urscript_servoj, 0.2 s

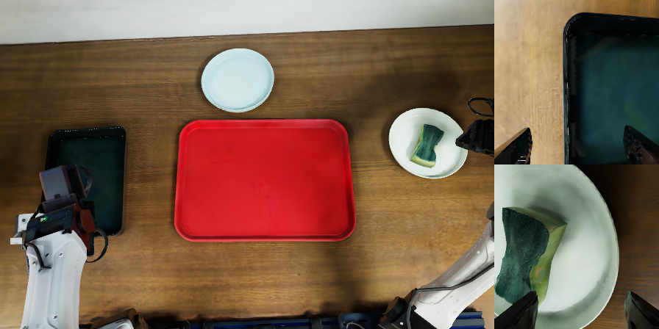R joints -40 128 101 -60 -23 -26, 379 -484 68, 28 27 -92, -15 -94 -32, 55. L joints 17 69 40 -43 -20 -73, 213 374 108, 17 41 -90, 98 3 20, 60. Camera 21 21 916, 37 0 -93, -4 -100 -2
servoj([-0.7068, 2.2320, 1.7610, -1.0529, -0.3946, -0.4575]) # right
rq_move(103) # right
servoj([0.3014, 1.2001, 0.6980, -0.7498, -0.3529, -1.2795]) # left
rq_move(91) # left

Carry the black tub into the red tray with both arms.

servoj([-0.6922, 2.1610, 1.8000, -1.0952, -0.3858, -0.4409]) # right
rq_move(101) # right
rq_move(92) # left
